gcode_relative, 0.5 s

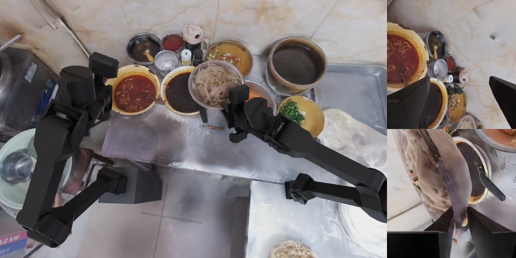R 251 -43 222, 61 55 -56, -61 -13 -78, 11. L 280 292 344, 85 -3 -52, 48 -34 81, 69. Camera -31 53 883, 29 0 -96, 3 -100 1

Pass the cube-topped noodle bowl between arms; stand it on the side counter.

T1 G91 G1 X46.8 Y-77.8 Z6.8 A-0.1 B-0.2 C-12.5 S0.0
T2 G91 G1 X0.0 Y0.0 Z0.0 A0.0 B0.0 C0.0 S70.1
